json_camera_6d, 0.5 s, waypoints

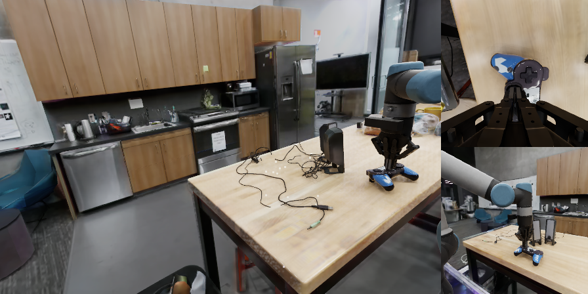R 546 53 686, 10 95 31, -38 -25 89, 1. Camera 383, -10 -95 -30
{"arm": {"position": [0.546, 0.053, 0.686], "rotation": [-0.921, 0.206, -0.332, -0.377, -0.250, 0.892], "gripper": 0.001}}

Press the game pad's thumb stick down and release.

{"arm": {"position": [0.544, 0.033, 0.678], "rotation": [-0.922, 0.199, -0.333, -0.376, -0.243, 0.894], "gripper": 0.041}}
